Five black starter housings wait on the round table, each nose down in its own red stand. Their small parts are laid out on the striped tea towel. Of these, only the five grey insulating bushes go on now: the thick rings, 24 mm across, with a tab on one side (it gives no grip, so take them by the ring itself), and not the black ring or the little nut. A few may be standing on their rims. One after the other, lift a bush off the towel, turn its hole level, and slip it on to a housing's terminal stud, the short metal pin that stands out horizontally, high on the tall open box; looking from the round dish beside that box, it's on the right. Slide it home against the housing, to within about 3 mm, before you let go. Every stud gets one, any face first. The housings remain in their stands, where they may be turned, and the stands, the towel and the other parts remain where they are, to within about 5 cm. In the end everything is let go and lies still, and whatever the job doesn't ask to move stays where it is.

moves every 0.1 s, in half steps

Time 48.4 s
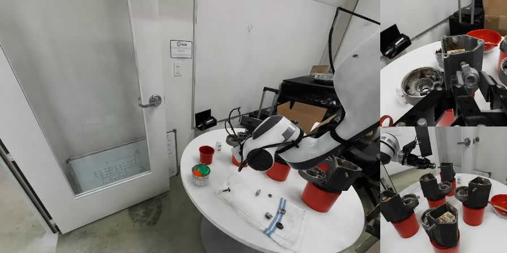C527 R578596412532531589592511463022e618484307

R498506514492500503490
R498504514494500503490
R496502515
R493500511
R491498507
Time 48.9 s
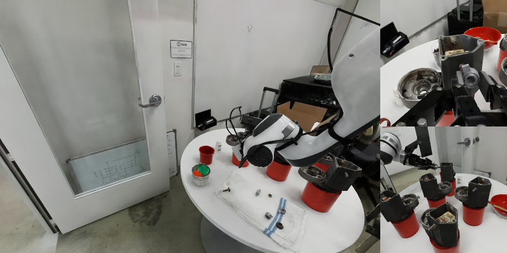C527 R579597414533533589591512461022e618484309

R491498505
R488498504
R488498504
R488498504
R490498503
R494498503
hold
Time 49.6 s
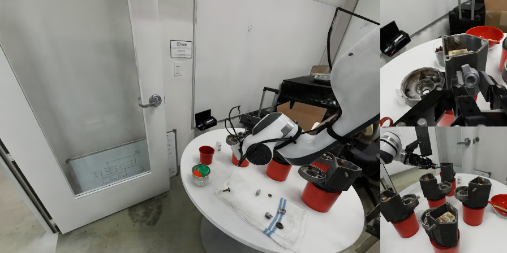C527 R578597415532534589592512462022e619484309

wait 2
R502502502
R505504505
R505508509
R505510509
R503512510
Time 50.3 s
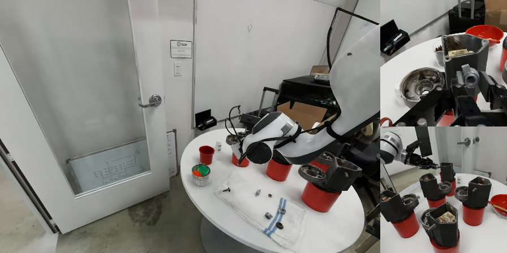C527 R578597416532534588592512462022e619484310

R503514510
R503512510506498497490
R502512512508498497490
R504512514519498491490
R504512516529500490490
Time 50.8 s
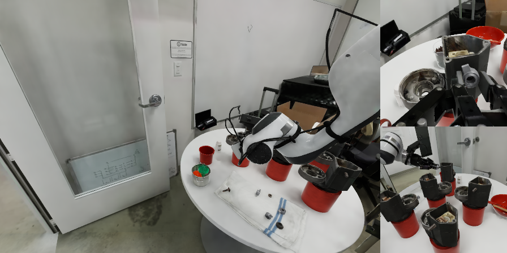C527 R579598417532533589592511463022e618486310

R506510517540500485490
R507508519550500483490
R507508523549498485490
R507506525545498488490
R503504520533498494490
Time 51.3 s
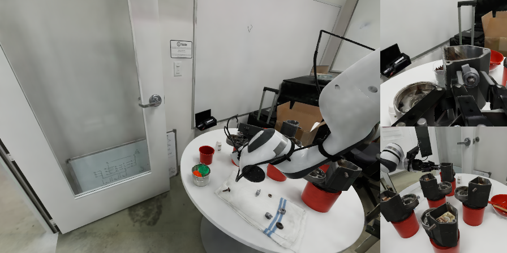C527 R580598419535511593593509464022e615497307

R502504518524498497490
R504504518516498500490
R504504518512498500490
R504504518510498503490
R504504518510498503490
R504504518510498503490
R504504518510498501490
R504504518510498501490
R504504518510498501490
R504504518510498501490
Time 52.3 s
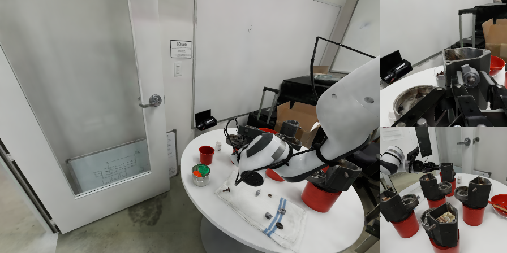C527 R580598420535507594593510465022e615500307

R501504508510498501518
R498504498510498501518
R495504491510498501518
R491502481510498503511
R483504466510498503500
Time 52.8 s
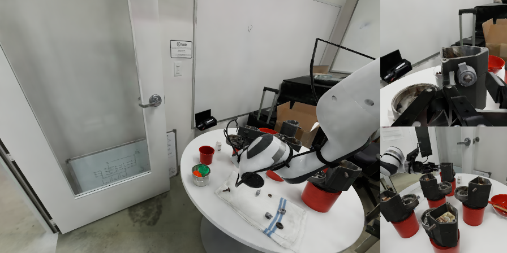C527 R580599419534507594593509465040e615501306

R482506454510498503500
R486522437499502506500
R493536428487504512500
R501548419478508517500
R509552416470510520500
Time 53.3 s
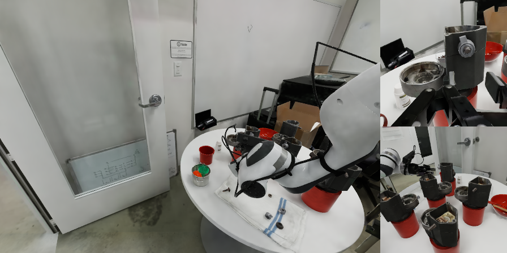C527 R576606409533515593593510466040e614500304

R515542427472510518500
R521542427470512518500
R526546422466514519500
R526544426468514518500
R527542418468514518500
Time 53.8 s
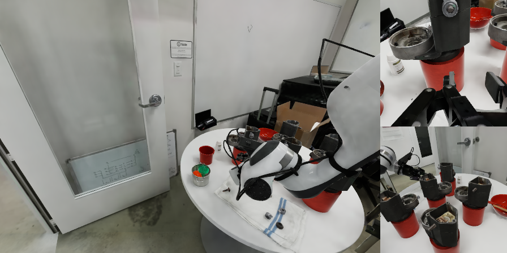C527 R575615397534536587591511460040e615494305

R527542412468514518500
R527540414470514518500
R528538408470514518500
R528538404468516518500
R528534409470516516500
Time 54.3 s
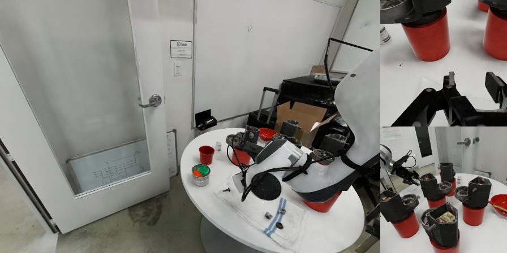C527 R576623382533556576588512454040e617488307

R528534408468516516500
R528534404466516519500
R529528413470516516500
R528528409468516516500
R528528406466518517500
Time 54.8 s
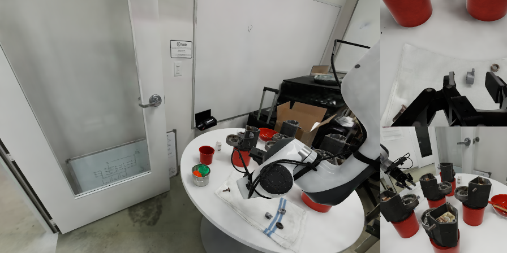C527 R576629367530573561584511447040e619482310

R528524420472516514500
R530524419470518514500
R528524420468518516500
R527520432472516514500
R528518438471516512500
